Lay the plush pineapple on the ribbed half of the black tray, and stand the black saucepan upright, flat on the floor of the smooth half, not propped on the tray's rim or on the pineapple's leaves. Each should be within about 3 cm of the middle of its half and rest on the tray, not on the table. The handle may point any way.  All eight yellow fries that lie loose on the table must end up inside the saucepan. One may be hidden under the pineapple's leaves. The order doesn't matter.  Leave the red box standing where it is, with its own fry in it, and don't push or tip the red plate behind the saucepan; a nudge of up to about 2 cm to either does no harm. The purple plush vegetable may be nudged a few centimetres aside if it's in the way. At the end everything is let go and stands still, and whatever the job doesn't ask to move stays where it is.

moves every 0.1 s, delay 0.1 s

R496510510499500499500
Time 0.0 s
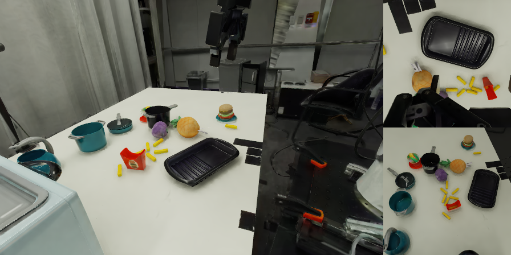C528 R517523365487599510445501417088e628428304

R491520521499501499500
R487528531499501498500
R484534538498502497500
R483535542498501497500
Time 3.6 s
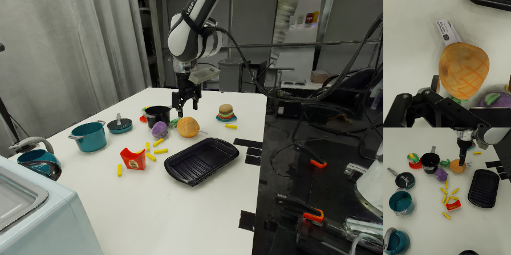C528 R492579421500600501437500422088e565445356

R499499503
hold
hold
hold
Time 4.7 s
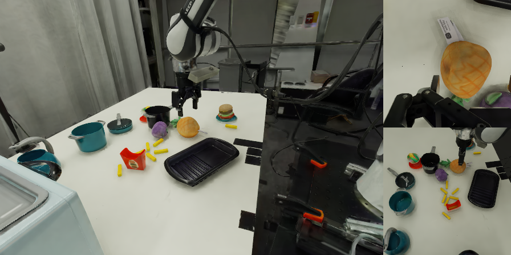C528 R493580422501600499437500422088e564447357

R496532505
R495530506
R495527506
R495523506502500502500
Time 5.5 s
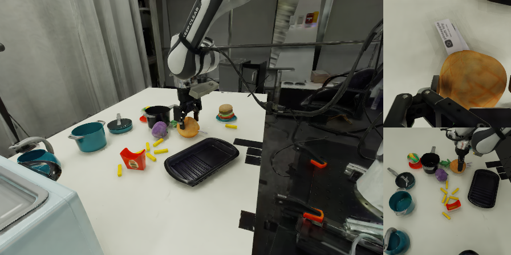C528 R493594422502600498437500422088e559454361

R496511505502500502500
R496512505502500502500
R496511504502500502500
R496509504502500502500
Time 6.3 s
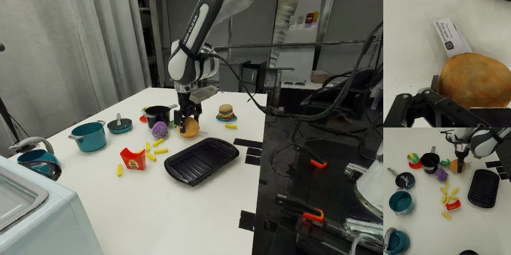C528 R493598422502600498437500422088e558456363

R497502502
R498502500
hold
R500500498500500500460
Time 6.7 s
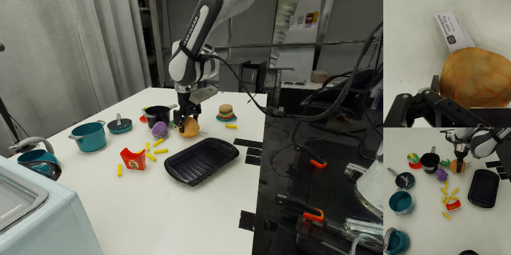C528 R492598424500600500437500422088e558457363

R500499498500500500460
R501498498500500500460
R501499498500500500460
R501499498500500500460
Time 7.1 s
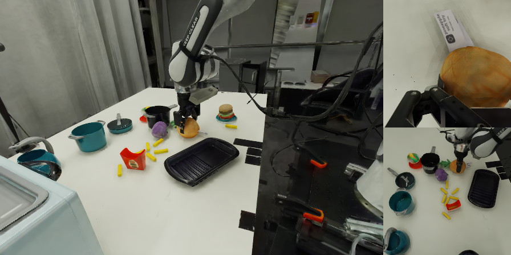C528 R492598423500600500437500422075e558457363

R502499498500500500460
R502499498
R502499498
R502499498
R502499498
R502499498
R502499498
R502499499
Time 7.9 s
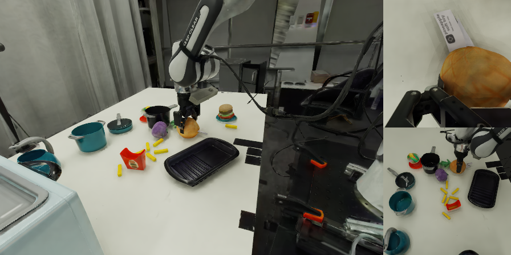C528 R491598423500600500437499422075e558457363

hold
hold
hold
R500480501
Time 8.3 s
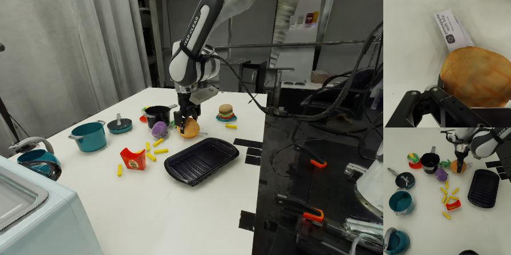C528 R492598423500600500437499422075e558456363

R500461501
R501444492
R503433482
R505443466500502499490
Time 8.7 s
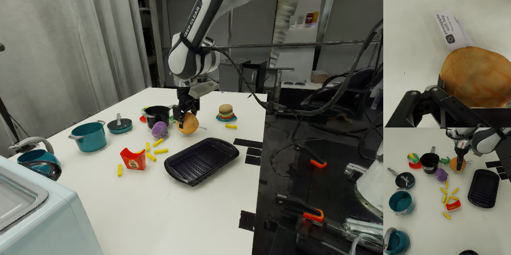C528 R491590423498600501437499422075e561452360

R506458455500504499490
R506477460500504499490
R507489458501504499490
R505495459502505500490
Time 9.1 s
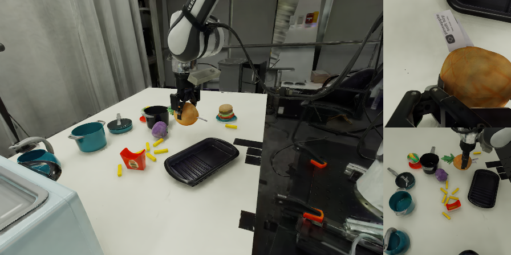C528 R491578413497600500436499423075e566442352

R504497456503506501490
R503496453504506502490
R502494452504506502490
R503493452504506502490
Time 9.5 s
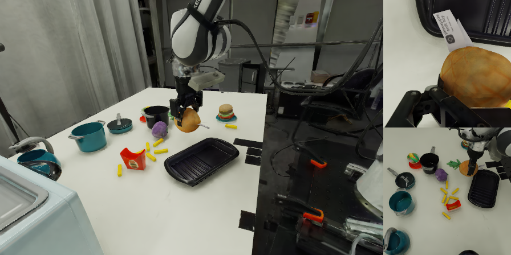C528 R492579399496600501433498426075e568438347

R503492453505506502490
R502493453505506502490
R502493453505506503490
R502494453504506503490
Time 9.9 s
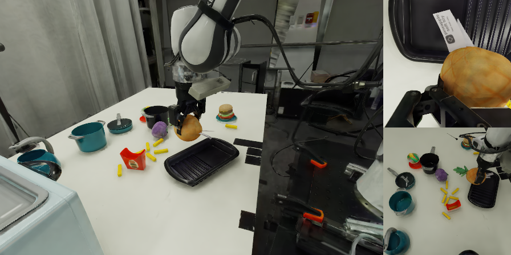C528 R493578384495600504429499429075e571435340

R502497455504506503490
R503500456504506503490
R503511466504506502490
R504519476504505502490
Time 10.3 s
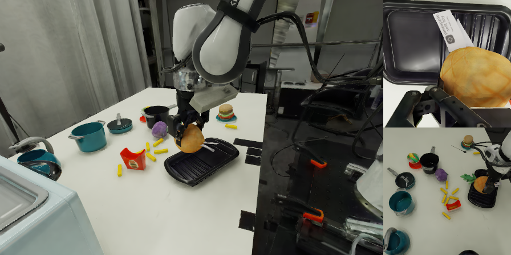C528 R494579369493599507426499433075e573432335

R503519488503504502490
R501522496503503501490
R498522501502502501490
R496522503
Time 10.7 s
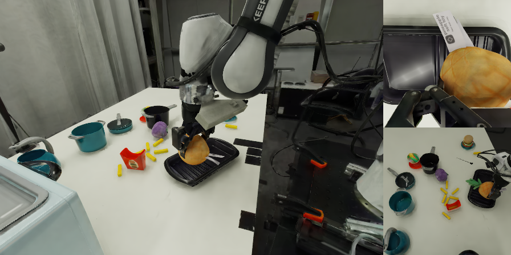C528 R497584362491599509424499435075e572433333

R494520503
R494518503
R493515503
R493511504
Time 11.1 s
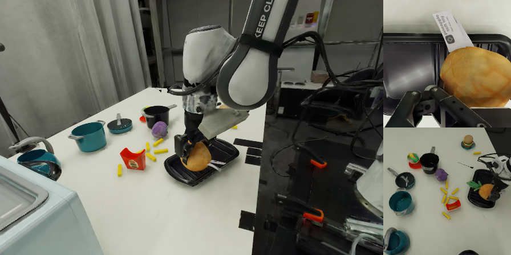C528 R498590361491599509424499435075e568435334

R493510505
R493510505
R493511504
R493510504
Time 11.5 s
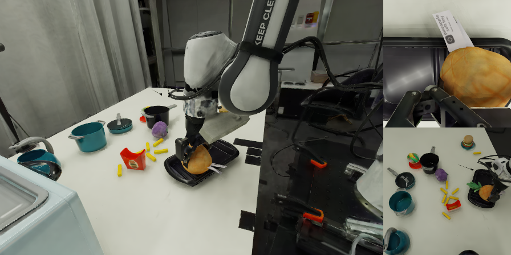C528 R499592361491599509424499435075e566436335

R493508504
R492506505
R492504506
R492503506
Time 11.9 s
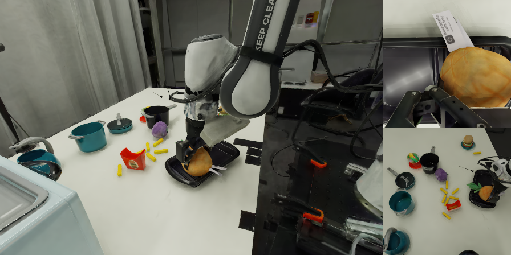C528 R499593361491599509424499435075e564437335

R492503505
R492503504
R493502503501500500514
R496501502500500500513
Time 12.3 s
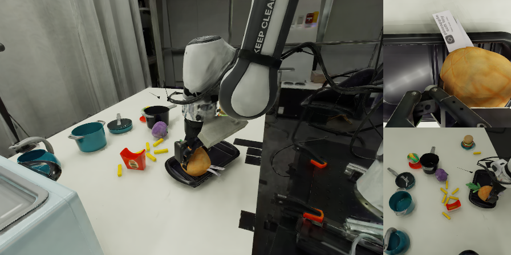C528 R498594362491599510424500435075e563438334

R499500502500500500513
R501499501500500499507
R502499500
R502499500
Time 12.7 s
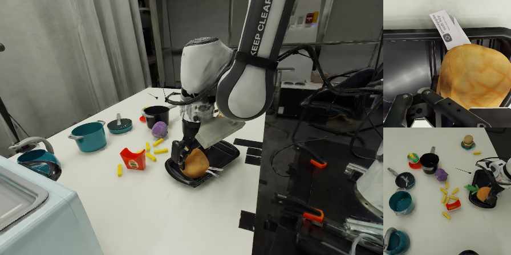C528 R496594362491599511424500435088e562438334

R502499500
R502499500
R502499500
R502499500
R502499500
R502499500
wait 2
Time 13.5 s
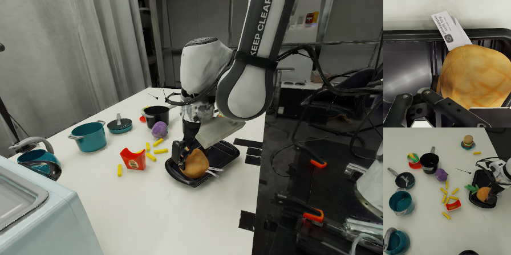C528 R497594362491599511424500436088e562438334

R500498500
R500479500
R500460499
R498441503499504501500
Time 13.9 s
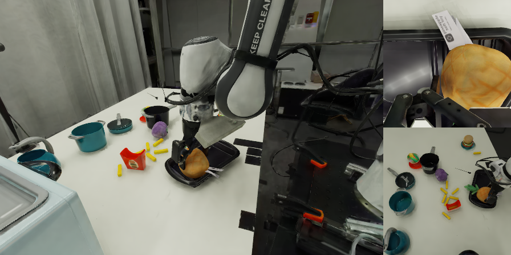C528 R497593363492599511423501436088e564437334

R498429506499508501500
R496439517498514501500
R493454526497518501500
R493475521497515501500
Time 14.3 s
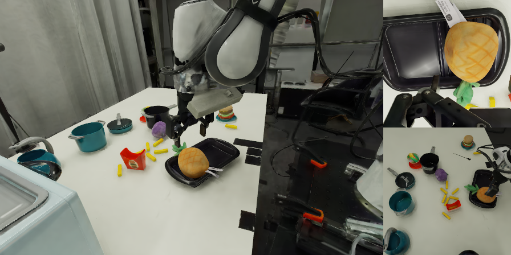C528 R495575367493599512418501442088e576431331

R489491526496517501460
R486500531496519500460
R482504538496522500460
R478507544496523500460
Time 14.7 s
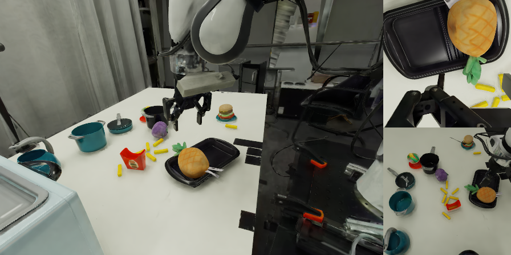C528 R493569376494599511410499457070e579430332

R476510546496524500467
R475511546496524500477
R474512546496524501487
R473511545496524501500
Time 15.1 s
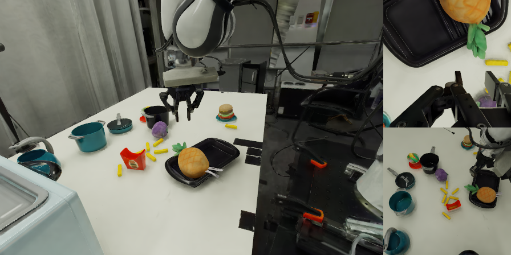C528 R489568389496599510402498479034e573433336

R473511546496524501500
R473511546496524501500
R473511546496524501500
R473512547496524502500
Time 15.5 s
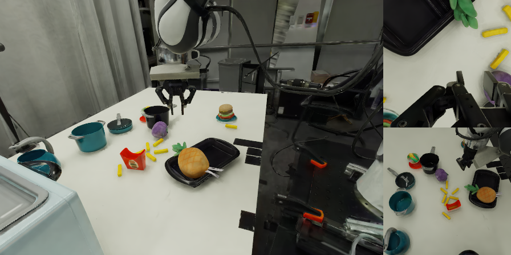C528 R483568403498600508400497502032e567438341

R473512547496524502500
R473512547496524502500
R472513548496524502500
R471513548497524502500
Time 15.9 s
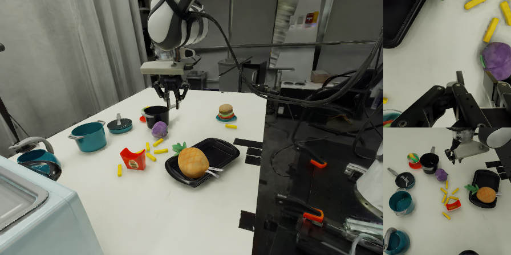C528 R479568416498600506403496525032e560444347

R471514546497523503500
R473515542497521503500
R476515535497517503500
R479517528498514502500
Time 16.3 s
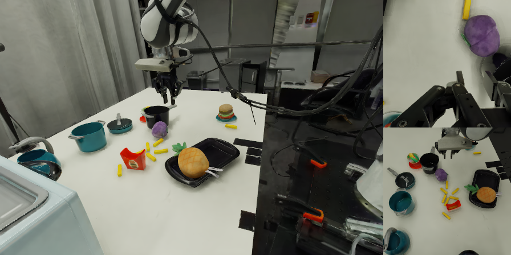C528 R474568429498600505411495545032e555451352

R481519523498512502500
R482519518498511502500
R484519515498510502500
R486518513498508502500
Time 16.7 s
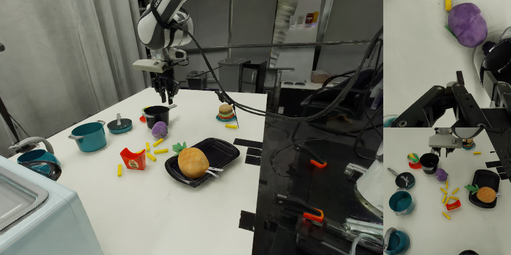C528 R470570436497600505417495555032e552457356

R488516511498507502500
R489515510498506502500
R490516507498506502500
R491518505498506502500
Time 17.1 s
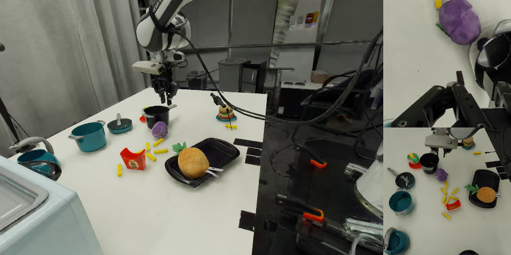C528 R469572438497600505420495559032e550460357

R492517503498505502500
R492515502498504502500
R492512502498503502500
R493510502499502502500
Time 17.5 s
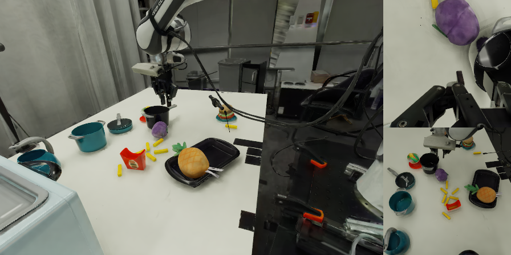C528 R469574439497600505422495562032e549462358

R493510502499502502500
R494510501499502502500
R495510502
R496507502
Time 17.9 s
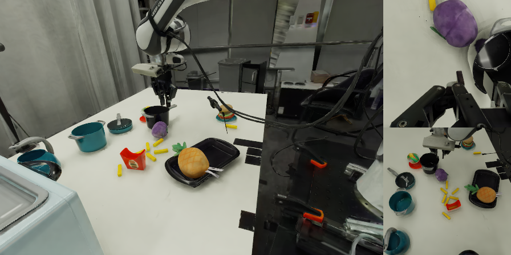C528 R468575439497600504423495563032e549463358

R497504502
R497501502
R498499501
R499498501
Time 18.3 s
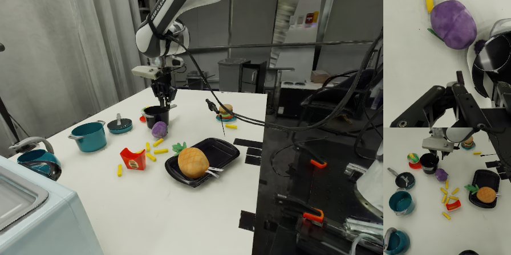C528 R467577439496600503423495564032e548465359

hold
hold
hold
hold
hold
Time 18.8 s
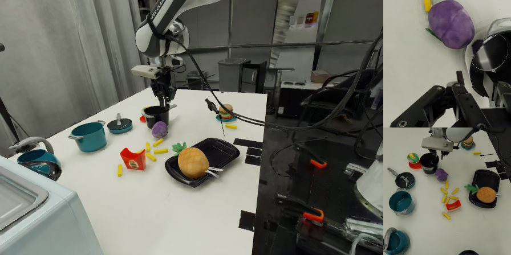C528 R467576440496600504423494564032e548465359

R501500498
R502500498
R502500498
R502500499
R502500499
R500510500
R498517500
R497522501
R495523501
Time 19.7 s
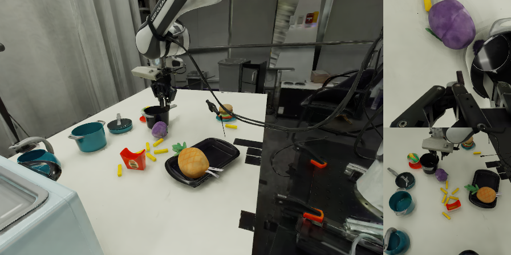C528 R467578440496600504423494564032e547465359

R494518502
R494515502
R493511502
R492510503
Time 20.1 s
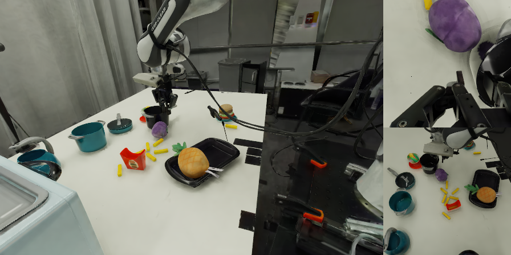C528 R467584440497600504423495564032e546468360

R492510503
R492511503
R491511503
R491508503
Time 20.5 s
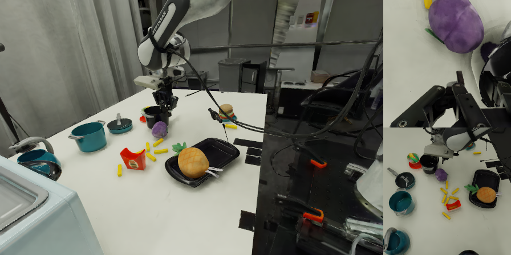C528 R468586440497600504423495564032e546469360

R491505503
R491503503
R491502502
R491502502
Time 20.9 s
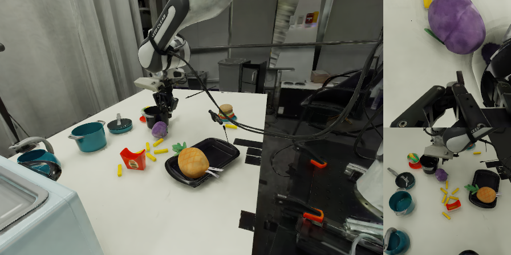C528 R468587440497600505423495564032e545470360

R491502502
R492502502
R495502502
R498501502
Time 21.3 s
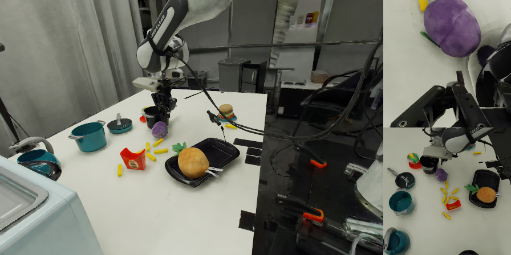C528 R465588440496600505423494563032e545471360

hold
R501499500499500500468
R502498498499500499468
R502498497499500499471
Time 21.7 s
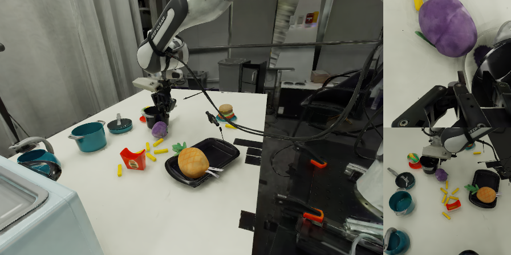C528 R465588441495600505423493564024e545472361

R502499497499500499481
R502499497499500499491
R502499498499500499495
R501499498500500500495
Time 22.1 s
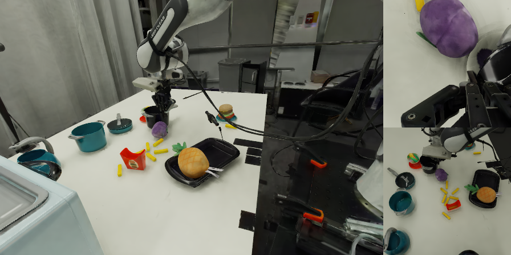C528 R465588441495600504423494564005e545472361

R501499499500500500495
hold
R501480499
R501461499
R506440495500496500495
R511426491500492500495
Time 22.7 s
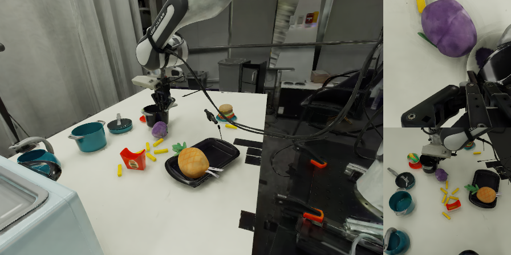C528 R464584440495600503423494563005e546470361

R524436482501489499495
R537454473501489498495
R537476474501491497495
R541490468501491497495
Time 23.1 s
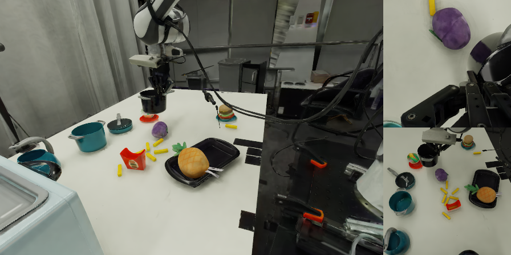C528 R466566438493600501418494556005e551459358

R542496466502490498495
R545498463503489499495
R546497461504488500495
R547495459504488500495
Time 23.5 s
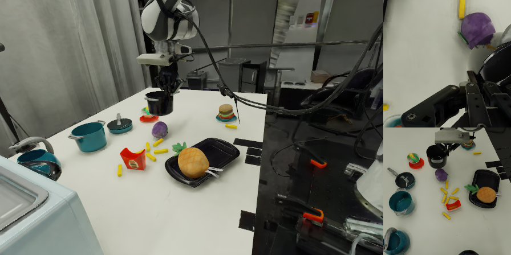C528 R476566429496600499413496548005e557450353

R547494458504487501495
R547494458504487501495
R547494459504487501495
R547494459504487501495
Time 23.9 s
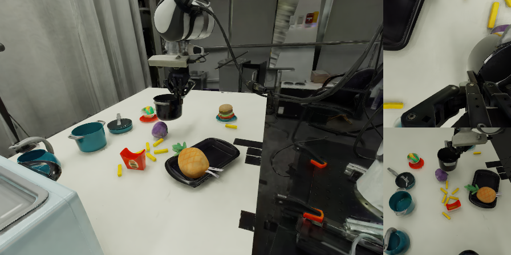C528 R487566419496600499408497538005e564441348

R546494459503487502495
R546494459503487502495
R545494460504487502495
R545494460504487502495
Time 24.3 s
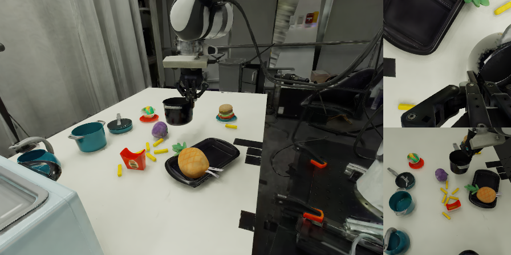C528 R498566409496600498404497527005e573435343

R544494460504487502495
R544494459504487502495
R544494460504487503495
R543495460504487503495
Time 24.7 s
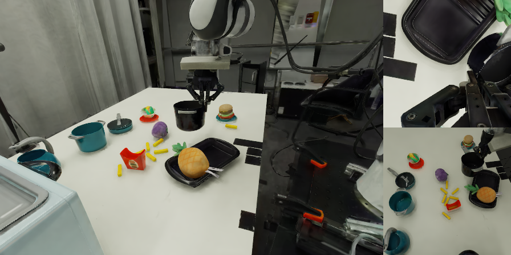C528 R510566399497600497401497515005e583429337

R543496460504487503495
R541502461504487503495
R539508463503487503495
R528522473503488503495
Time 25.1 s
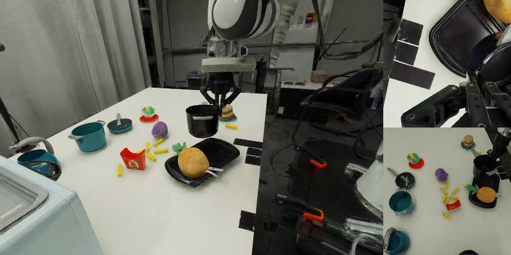C528 R521566388497600497400497503005e591426333

R518530482503489503495
R509527491503492503495
R503528495503495503495
R500527498503497502495
